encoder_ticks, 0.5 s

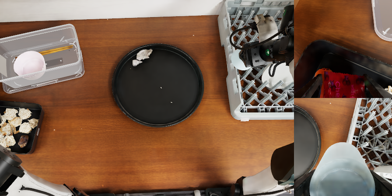R joints -10 99 99 -63 -11 -19, 418 -298 240, 47 10 -88, 19 -98 -1, 64. L joints 52 116 66 1 13 36, 338 615 42, 58 35 -74, 28 -93 -23, 53. Camera 28 47 893, 37 -2 -93, -5 -100 0
1930,3175,3170,1335,1926,1831,64,2641,3370,2802,2054,2193,2454,53

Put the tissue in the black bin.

1930,3175,3170,1335,1926,1831,59,2616,3214,2739,1998,2215,2458,53
